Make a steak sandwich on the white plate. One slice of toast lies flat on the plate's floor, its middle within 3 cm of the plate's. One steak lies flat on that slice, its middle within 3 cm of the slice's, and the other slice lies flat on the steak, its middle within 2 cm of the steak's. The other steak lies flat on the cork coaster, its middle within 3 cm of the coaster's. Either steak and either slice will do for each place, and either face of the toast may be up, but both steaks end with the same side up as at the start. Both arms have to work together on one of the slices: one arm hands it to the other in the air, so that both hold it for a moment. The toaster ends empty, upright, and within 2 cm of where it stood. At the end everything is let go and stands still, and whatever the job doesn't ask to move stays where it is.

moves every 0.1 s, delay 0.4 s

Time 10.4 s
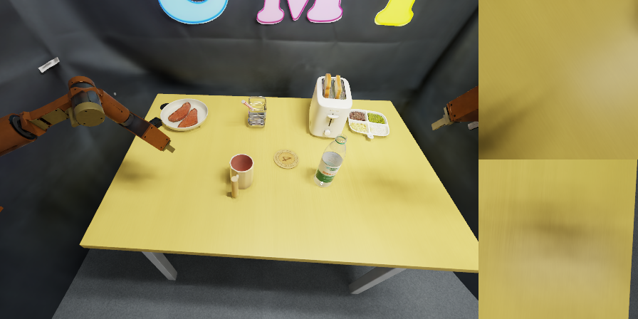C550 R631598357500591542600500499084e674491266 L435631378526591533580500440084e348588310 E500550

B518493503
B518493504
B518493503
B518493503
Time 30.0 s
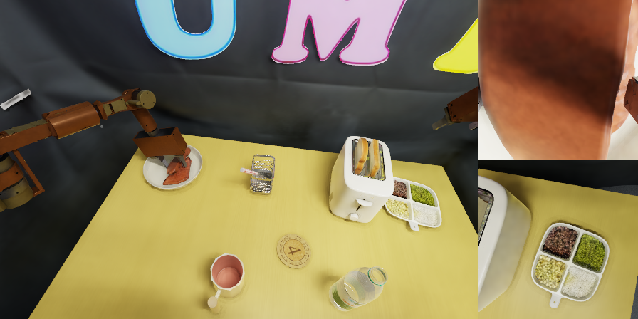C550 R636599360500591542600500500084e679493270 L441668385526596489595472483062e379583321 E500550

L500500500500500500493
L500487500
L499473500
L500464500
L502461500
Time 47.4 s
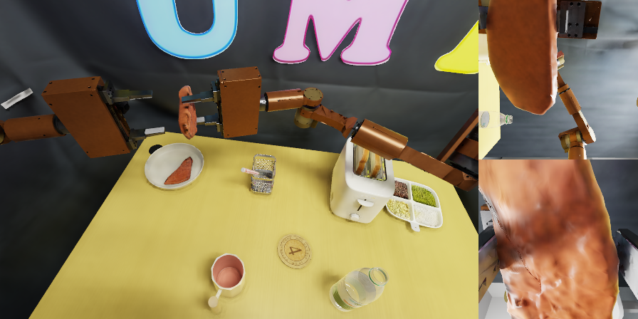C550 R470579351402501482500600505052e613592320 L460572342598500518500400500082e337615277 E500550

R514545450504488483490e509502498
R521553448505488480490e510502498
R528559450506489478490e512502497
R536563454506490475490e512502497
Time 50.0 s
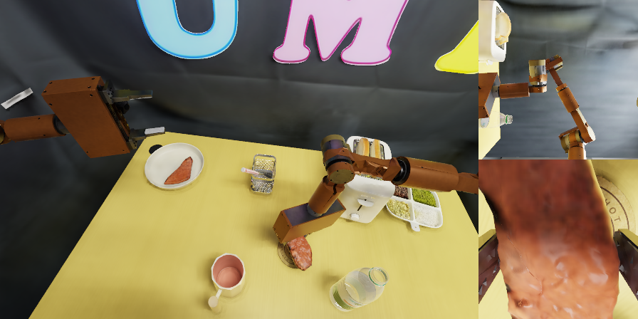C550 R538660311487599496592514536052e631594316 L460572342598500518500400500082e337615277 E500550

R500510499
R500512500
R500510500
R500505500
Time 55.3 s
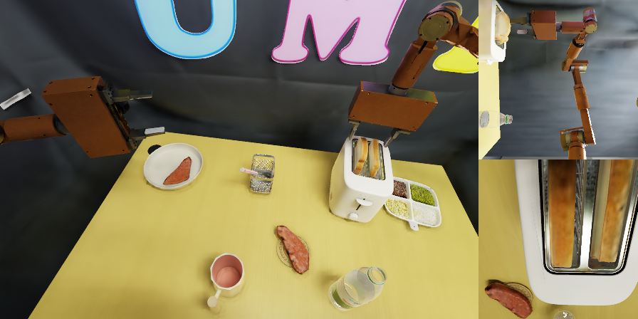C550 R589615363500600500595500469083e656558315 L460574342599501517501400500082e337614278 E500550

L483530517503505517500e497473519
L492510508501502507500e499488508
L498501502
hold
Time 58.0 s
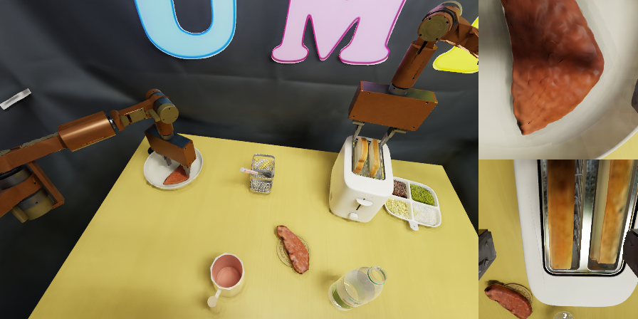C550 R590616363501600500595499468056e656558315 L446662377500600499587500450075e384591319 E500550

R500512500 L500513499
R500511500 L499512499
R500506500 L500506500
R500503500 L500502500
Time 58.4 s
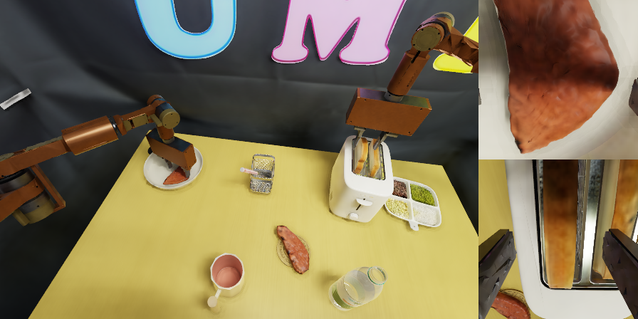C550 R590621364501600500595499468043e656560315 L445666377500600499587500450074e385592318 E500550

R500502500500500500464 L500502500500500500479
R500501500500500500464 L499501500500499500479
R500500500500500500484 L499500500500500500490
R500500500500500500495 L500501500500500500492
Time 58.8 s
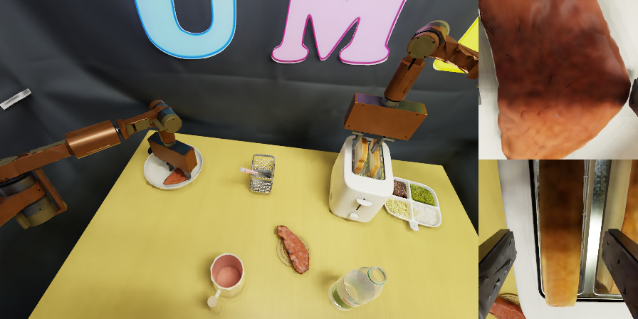C550 R590624364501600500595499468043e657561315 L445670377500600499587500450074e386594317 E500550

R499488500 L500489500500500500493
R500476500 L500476499500500500493
R499463501 L499463500500494500490
R499455501 L500454501500488500490
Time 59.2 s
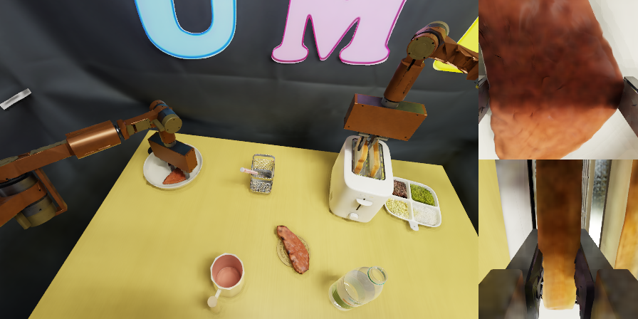C550 R590625364501600500595499468011e657561315 L445670377500600499587500450060e386594318 E500550

R497450501 L498451502501487500490
R495450501501500501490 L496450502501487500490
R481456503502502503490 L482456503500486500490
R468463505503503505490 L469462505500486499490
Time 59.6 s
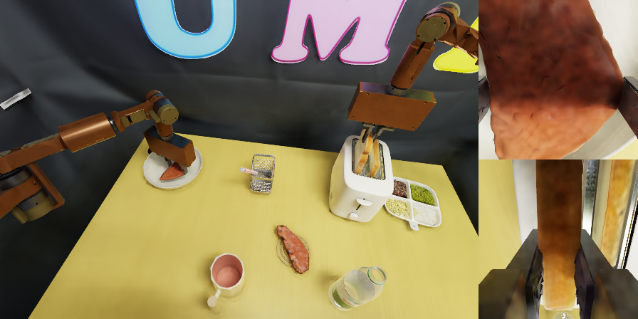C550 R590614364501600500595499469011e656557316 L445660377499600499590500456060e384590319 E500550

R462465505504503506490 L462465505500486499504
R461466505504503506490 L462467505500487500500
R462467505504503505490 L463467505501487500490
R463468505504503505490 L464467505501486500490
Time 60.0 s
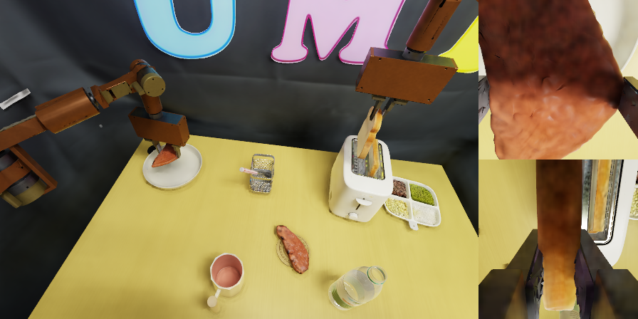C550 R583593365497600502594503466011e650549319 L438639378500600499597500477060e378582321 E500550

R470473504503502504490 L471473504500486500490
R477479503502501503490 L477479503500486500504
R488489501 L488490501500492500500
R496497500 L497497501500498500490
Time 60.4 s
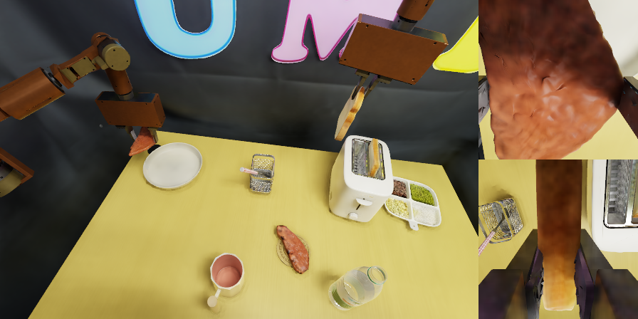C550 R567579367489599508592513462011e641544323 L422625380500600499600500498060e368576320 E500550

hold
hold
L500500500500500500504
hold
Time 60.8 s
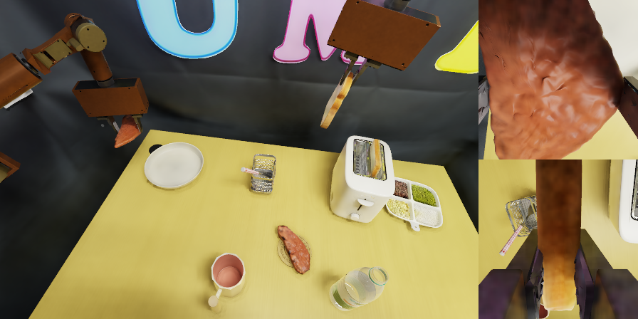C550 R561574367486598510591517462011e636542325 L416620380500600499599500510060e364573320 E500550

R496502503500501501490e498502501 L500500500500500500490
R485510511502504502490e491506503
R470520521504507504490e481512506 L500500500500500500504
R455530531505509506490e471518509
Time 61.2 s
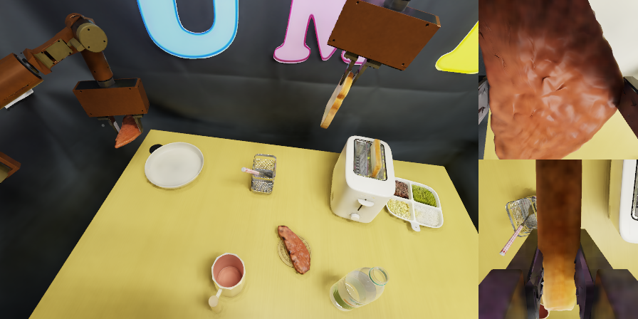C550 R561574367486598510591517462011e635542325 L416620380500600499599500510060e364573320 E500550

R442539537506511507490e462523510 L500500500500500500490
R432547539507512507490e454528509
R425553538509512508490e448533506 L500500500500500500504
R420557535510511510490e446537502
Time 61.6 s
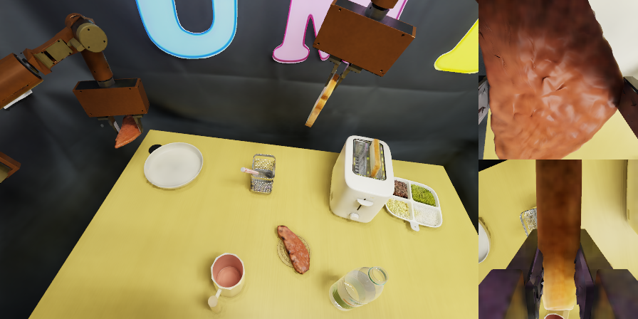C550 R550581376482597517585524453011e628547327 L417620380500600499600500510060e364573320 E500550

R416561529510510511490e443540497 L500500500500500500490
R414561520510509511490e440540492
R413559509510507511490e440540487 L500500500500500500504
R414555498510504511490e442538482
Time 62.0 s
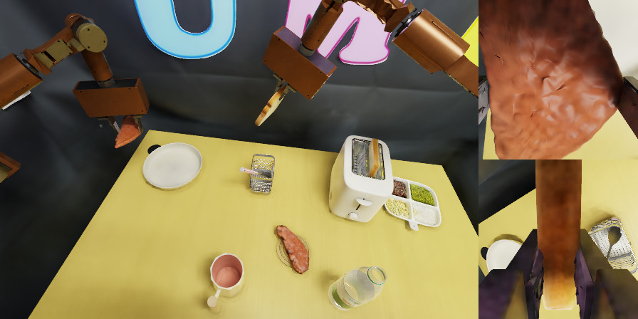C550 R519602393474591534571541443011e608560329 L416620380500600499599500510060e364573320 E500550

R417550488510502511490e446536478 L500500500500500500490
R420543479509500511490e450532475
R427536472507497510490e456528474 L500500500500500500504
R437529469505496510490e463523476
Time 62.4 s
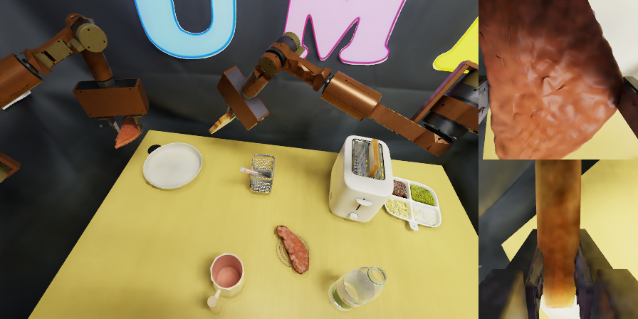C550 R487623399466581549557559443011e587574325 L416620380500600499599500510060e364573320 E500550

R448522470504497508490e471517479 L500500500500500500490
R462515476503497506490e478512483
R477508484502498504490e488507490 L500500500500500500504
R492503494e495502496
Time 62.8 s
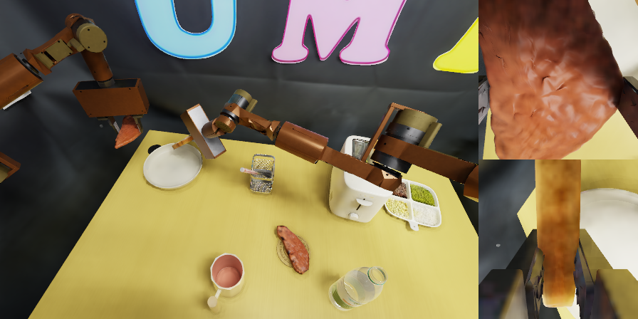C550 R456640391454568557547574451011e568586316 L416620380500600499599500510060e364574320 E500550

R498501499 L500500500500500500490
hold
L500500500500500500504
hold
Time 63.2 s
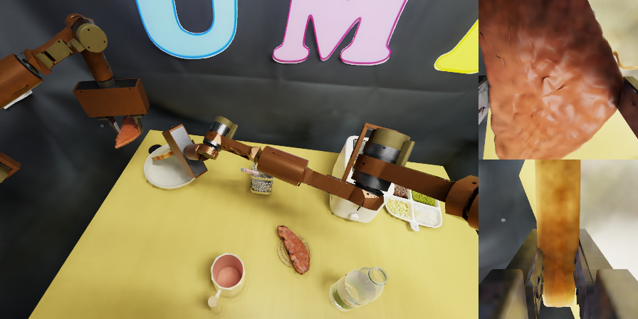C550 R442646383447562558542579455011e560591310 L416620380500600499599500510060e364574320 E500550

L500500500500500500490
R500504499
R500508499500499499490 L500500500500500500504
R500512499
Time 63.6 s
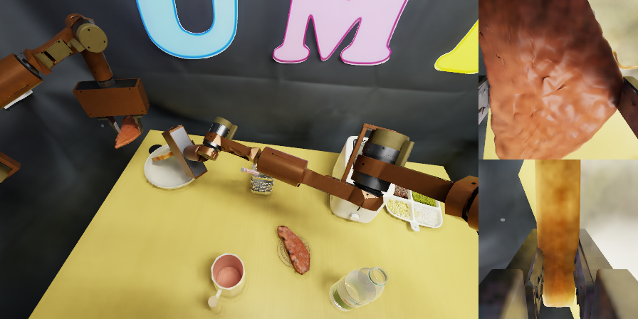C550 R442646383447562558542579455011e560591310 L416620380500600499599500510060e364574320 E500550

R500514499 L500499500500500500490
R500510500
R500510500 L500500500500500500504
R500512500
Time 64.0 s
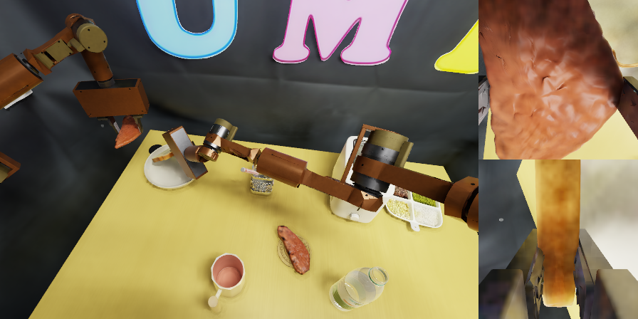C550 R442648383447562558543579455011e559592309 L416620380500600499599500510060e364573320 E500550

R500509500 L500500500500500500490
R500504499500500500540
R500501500500500500540 L500500500500500500504
R500500500500500500540
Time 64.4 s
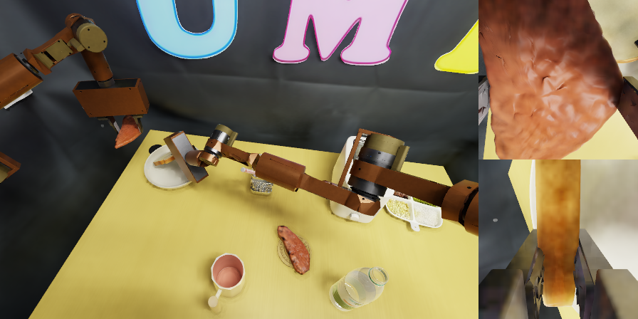C550 R442653383447562558543579455011e558593308 L417620380500600499599500510060e364573320 E500550

R500500500500500500535
R500500500500500500522 L500500500500500500490
R500500500500500500505
L500500500500500500504
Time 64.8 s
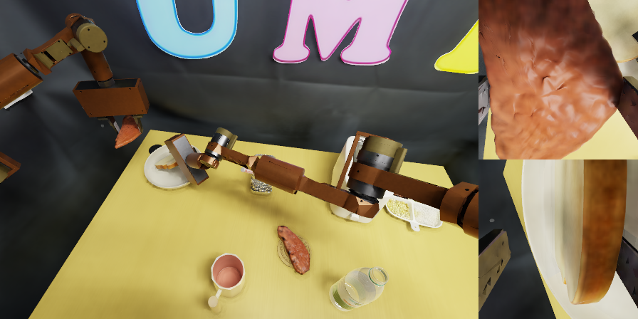C550 R442655383447562558543579456055e558593307 L416620380500600499599500510060e364573320 E500550

hold
hold
R501506498497500497500 L500500500500500500490
R503512497493500494500
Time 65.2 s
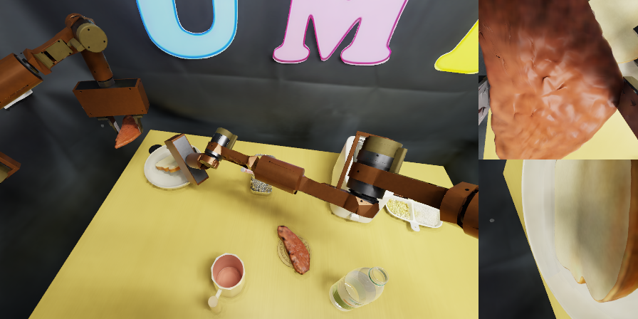C550 R442654383447562558543579456083e558593307 L416620380500600499599500510060e364573320 E500550

R502511497493500494500 L500500500500500500504
R504504494495500496500
R507497490496500497500
R506497494
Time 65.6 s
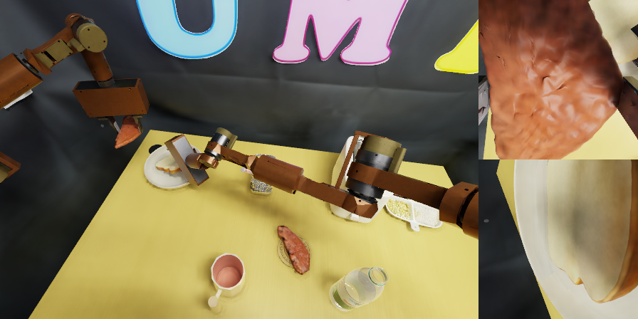C550 R443657382449567555546575452083e556592307 L416620380500600499599500510059e364573320 E500550

R503484499
R501470501
R502454501
R505446501
